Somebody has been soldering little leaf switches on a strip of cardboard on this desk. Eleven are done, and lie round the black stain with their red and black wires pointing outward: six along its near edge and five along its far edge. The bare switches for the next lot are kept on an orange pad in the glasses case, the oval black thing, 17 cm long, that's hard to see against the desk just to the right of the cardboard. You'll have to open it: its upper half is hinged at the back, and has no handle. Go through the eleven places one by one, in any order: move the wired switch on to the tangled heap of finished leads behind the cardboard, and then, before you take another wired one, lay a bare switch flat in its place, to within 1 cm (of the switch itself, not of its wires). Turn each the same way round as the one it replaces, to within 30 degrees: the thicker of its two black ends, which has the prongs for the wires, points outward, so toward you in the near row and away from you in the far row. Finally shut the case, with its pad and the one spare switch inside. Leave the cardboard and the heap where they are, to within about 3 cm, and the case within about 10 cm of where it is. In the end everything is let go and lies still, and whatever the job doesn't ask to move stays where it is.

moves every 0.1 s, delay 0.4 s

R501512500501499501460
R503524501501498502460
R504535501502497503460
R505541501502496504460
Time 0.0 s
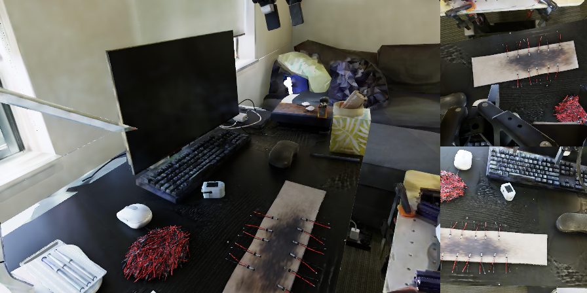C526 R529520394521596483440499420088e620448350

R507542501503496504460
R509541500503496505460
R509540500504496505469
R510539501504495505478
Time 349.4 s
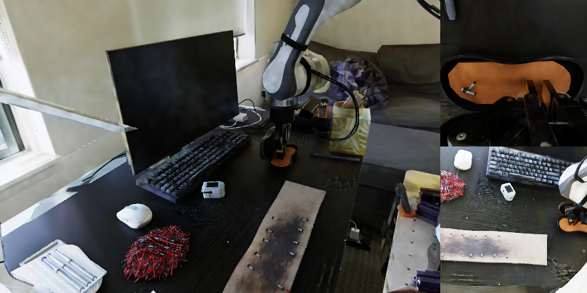C526 R542622466502600498458499409014e583469402

R501507510501499497500
R501507510501499497500
R501507509501499497500
R501507509501499497500
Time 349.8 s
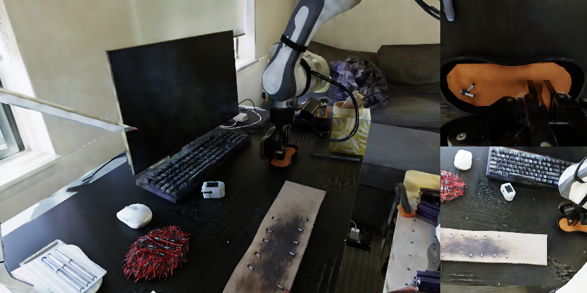C526 R543623466502600498458499409014e583470403

R501506508
R500505505
R500503502
hold
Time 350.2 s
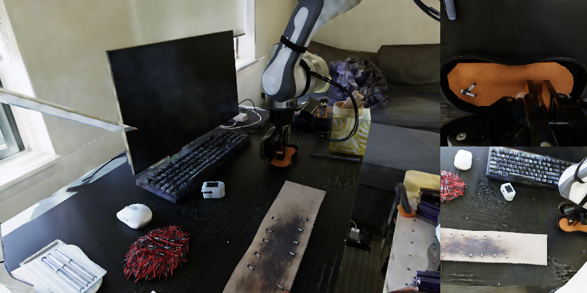C526 R543623467503600498459500409014e582471403

hold
hold
hold
hold
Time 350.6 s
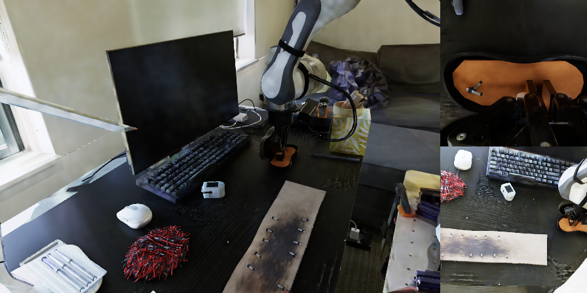C526 R543625469505600499459501409014e581472404

R501500499499501500486
R501500499500500500486
R501500498500500500489
R501499498500500500495
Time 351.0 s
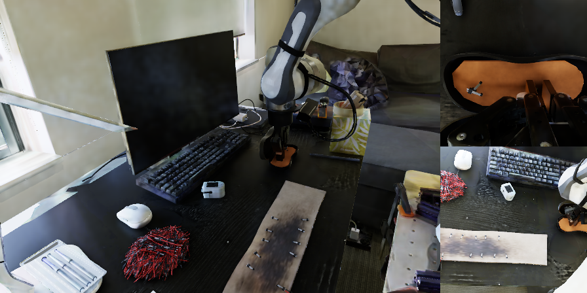C526 R543625469505600499459501409014e581472404

R501499498500500500495
R501499498500500500495
R501499498
R501499498
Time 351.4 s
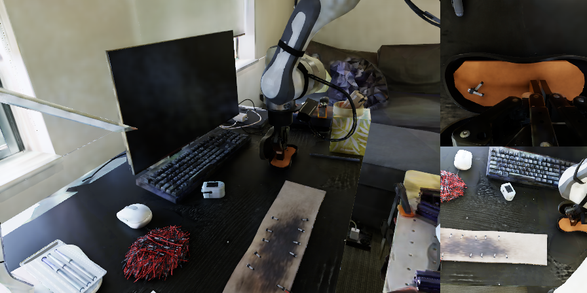C526 R543625469505600499458501409005e581472404

R501499498
R501499498
R501499498
R501500498
R501499498
R501499498
R501496498
R501493498
R501485498
R500478498
R500465499
R499455500
R500449500
R500447499
R501447499
R502448498
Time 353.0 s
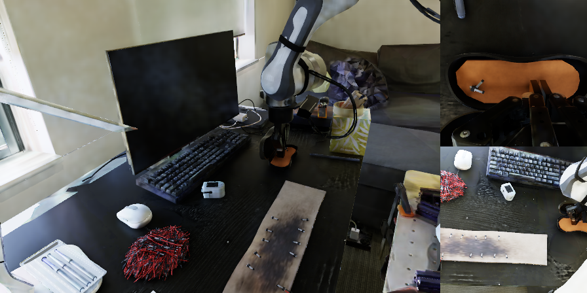C526 R543619469505600498458501409005e583469401

R502462498
R502476498
R502488499
R501495500
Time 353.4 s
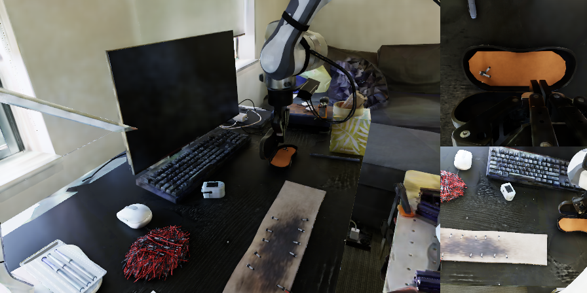C526 R542606469505600498458501409005e587463395

R500497501
R499497501
R499497501
R499497501
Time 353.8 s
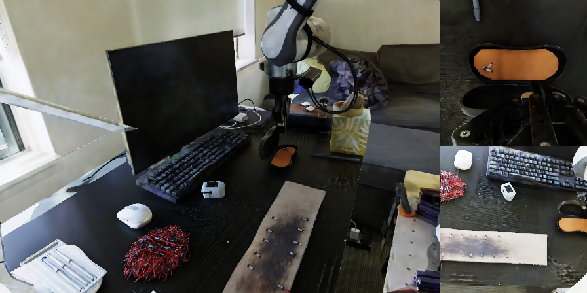C526 R543600468505600498458501409005e589460392

R499498501
hold
hold
hold
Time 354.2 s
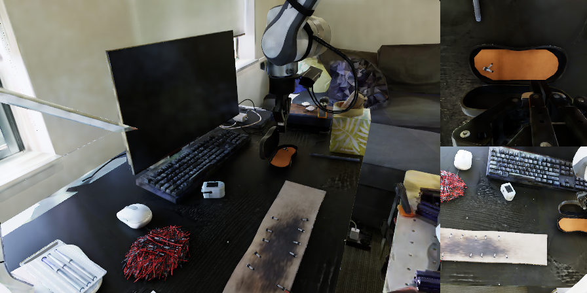C526 R543600469505600499458501409005e589460392

hold
R497501497e499500500
R488504486e496500497
R476509469500501500495e491499492
R462515448e487498486
R452519428501503501495e483497479
R448522411503503502495e482496473
